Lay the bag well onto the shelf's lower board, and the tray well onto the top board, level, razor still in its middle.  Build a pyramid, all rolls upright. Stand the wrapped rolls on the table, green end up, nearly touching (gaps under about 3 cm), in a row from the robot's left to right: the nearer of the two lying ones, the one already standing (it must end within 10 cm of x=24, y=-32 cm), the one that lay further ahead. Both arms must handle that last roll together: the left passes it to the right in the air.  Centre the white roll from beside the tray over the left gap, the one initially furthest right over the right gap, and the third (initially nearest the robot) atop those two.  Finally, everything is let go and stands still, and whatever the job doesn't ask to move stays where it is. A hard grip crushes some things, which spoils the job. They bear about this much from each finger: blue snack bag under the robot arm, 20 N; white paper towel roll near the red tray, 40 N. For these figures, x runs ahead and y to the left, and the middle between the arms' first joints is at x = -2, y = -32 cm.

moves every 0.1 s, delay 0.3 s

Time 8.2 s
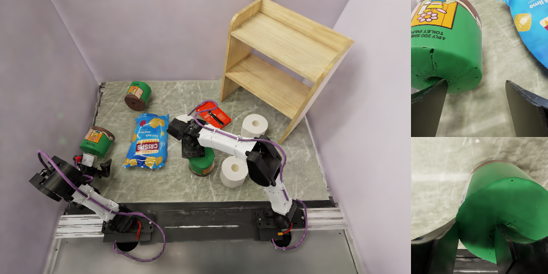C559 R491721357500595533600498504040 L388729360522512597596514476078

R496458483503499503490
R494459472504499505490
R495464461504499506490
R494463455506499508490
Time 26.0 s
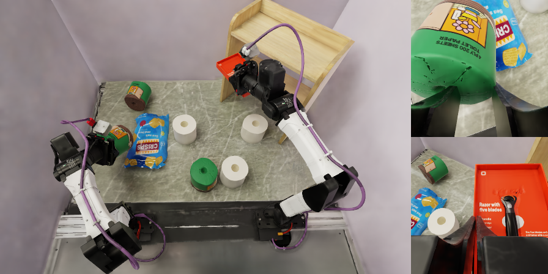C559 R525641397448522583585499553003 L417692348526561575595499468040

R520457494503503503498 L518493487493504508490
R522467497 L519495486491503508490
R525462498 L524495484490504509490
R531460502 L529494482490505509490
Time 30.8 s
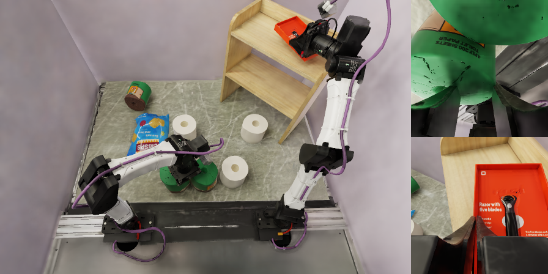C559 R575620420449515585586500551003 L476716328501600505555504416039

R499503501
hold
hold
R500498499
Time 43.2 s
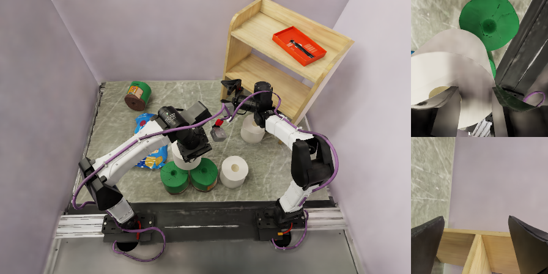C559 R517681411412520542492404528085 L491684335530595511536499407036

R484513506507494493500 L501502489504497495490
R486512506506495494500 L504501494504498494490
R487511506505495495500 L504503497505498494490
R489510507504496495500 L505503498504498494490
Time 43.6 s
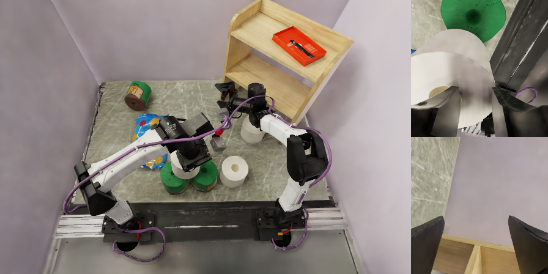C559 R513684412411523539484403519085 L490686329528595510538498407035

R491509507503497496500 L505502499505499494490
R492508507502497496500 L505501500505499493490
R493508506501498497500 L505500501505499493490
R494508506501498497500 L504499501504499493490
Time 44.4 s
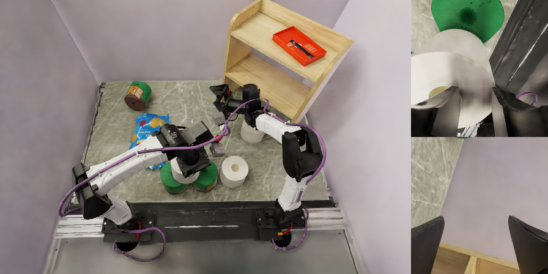C559 R509687412410525536477403510085 L490692328528595511539499408035

R496505505 L503494500504499495490
R496505505 L503493500504499495490
R496505505 L503493500503500495490
R497505504 L503495501502500496490
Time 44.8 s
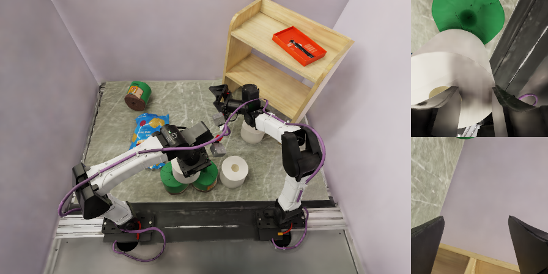C559 R509688412410526536476403510085 L491692328529595511539499408035

R499504502 L502499501
L501502501
L500502500
hold
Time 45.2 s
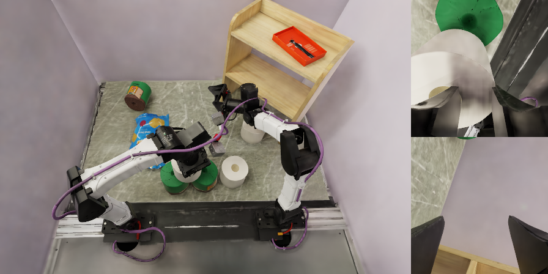C559 R508689413410527535475404511085 L491690328534593514539500408035

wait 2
L501503501
L502505502499500502490
L503507502
L503509503499500503490
L503511503498500503490
L503512503498500503490
L502510502498500503490
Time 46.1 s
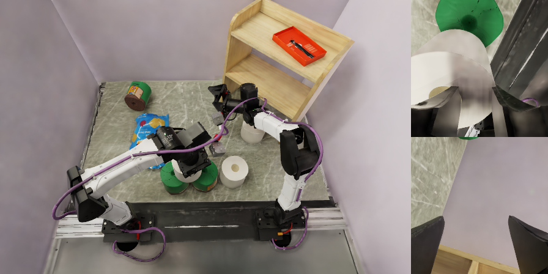C559 R508689414410528535475404511085 L492691328533593514539500408035

L502507501
L501505501499500502524
L501504501500500502524
L501504501500500502521
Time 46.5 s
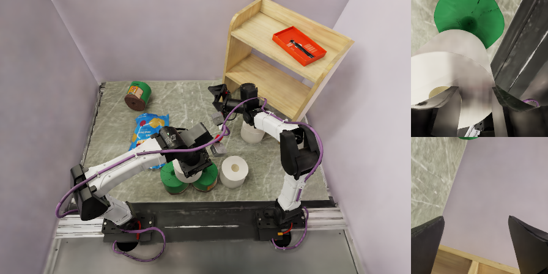C559 R508689414410528535475404511085 L492692329532594513539500408035

L501504501
L501504501
L500502501
hold
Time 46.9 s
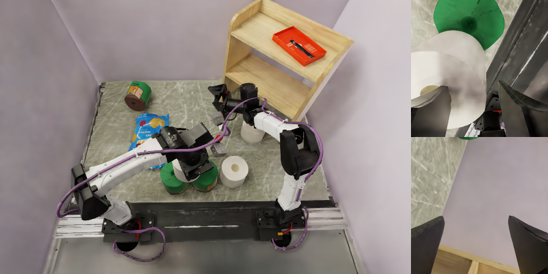C559 R508689414410528535475404511085 L492693329531594513539500408058

R496502498 L500497500
R492504496501498501500 L500495500501500498500
R480512492500495501500 L500488500501500497507
R469521486500492500500 L501482500502500495507
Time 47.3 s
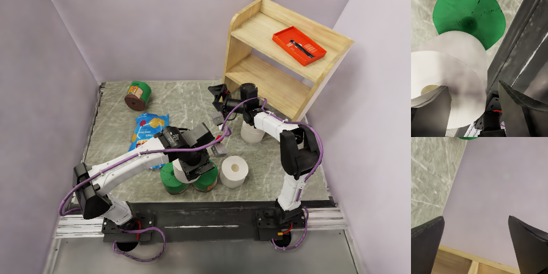C559 R508689414410527535475404511085 L492694329530595513539500408058

R469523485498492500500 L500481499502500495505
R467524483498491500500 L500474498503500495500
R467522483499491501500 L497470498503500494500
R464523482500490501500 L496466497503500494500
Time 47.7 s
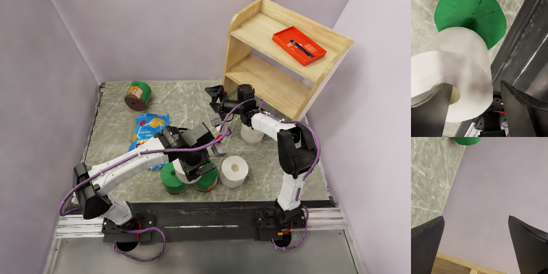C559 R502692411409527530475404509085 L493693330531594514539500408065

R470520485500492501500 L494472497502500496500
R469519484500491501500 L487473496500498497500
R469517485501491501500 L481475496499497499500
R464518484501490502500 L476473497499495499500
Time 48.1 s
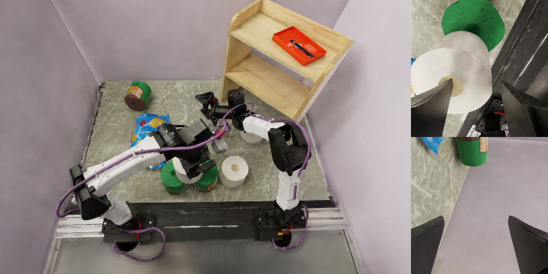C559 R492700407406527522474404509085 L494686330536592517540502408065

R469515486501491501500 L478475497500495499500
R468516484501491501500 L471480499499493499500
R468515485501491501500 L463485500498491499500
R464517485502490502500 L455487502498488500500
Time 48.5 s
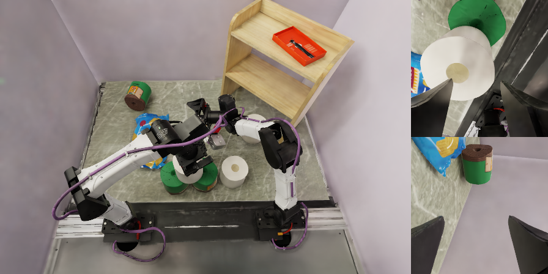C559 R483706403405527514474404507085 L490681331536591519543502410065

R463523482501489501500 L450493503498487500487
R466525482501489501500 L449502500497487501487
R470523484501489501500 L449510501495487502490
R474519487502490501500 L452516502494488502483
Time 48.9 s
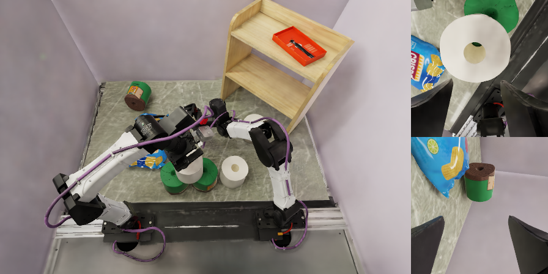C559 R473712399404526505474404504085 L480676334535590524554502416062

R477518488502491501500 L456519503495489501484
R479518488502491500500 L458521503495490501488
R483517489501492500500 L463523506497490500483
R486517490501493500500 L467523509498491499484
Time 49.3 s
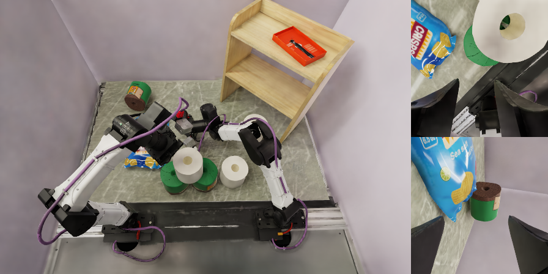C559 R465719395404526497474404502085 L464680337528592528569501428037

R489517490500493499500 L469526511499491498488
R492515491499495499500 L471527512500491498486
R494512492499495499500 L472528514501491498487
R496510492498496499500 L474528515501491498491
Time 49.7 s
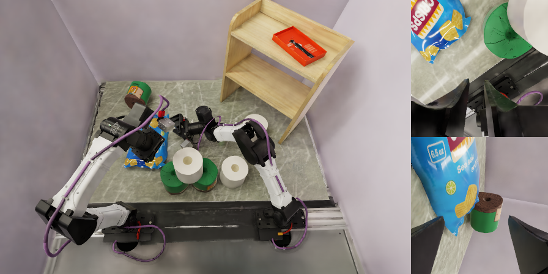C559 R461723394404526492474403498085 L451688340521594528580500440021

R497508492498497499500 L474529515501490498500
R497508493498498498500 L474530516501490498500
R498508493498498498500 L475530515501491498500
R498507493498498498500 L475531516501491498500
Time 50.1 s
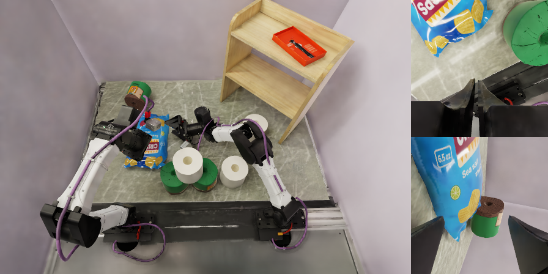C559 R460725394404525489475403496085 L440697344515594530589500454006

R498507493498498498500 L476533517501491498500
R498507493498498498500 L480529515501492498500
R498506494 L481529514501492498500
R499505496 L483527513501493498500
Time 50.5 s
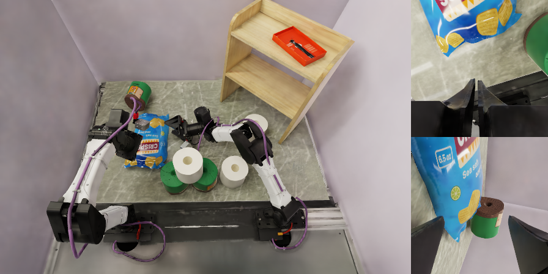C559 R460725393404526489474403496085 L429708348510595531595501469006

R500503498 L486524511501494499500
L489523509500495499500
L492520507501496499500
L492518506501495499500
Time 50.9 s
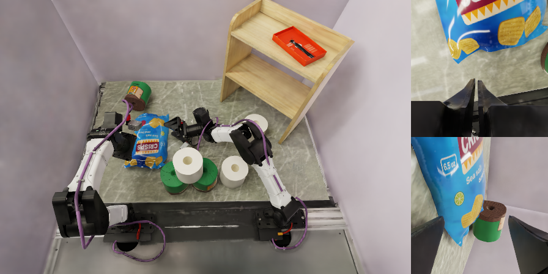C559 R459727392405527487473404497085 L424715351507595532598500478006

L492516503500495499500
L494513502500496499500
L496512501499496499500
L497512500499496499500
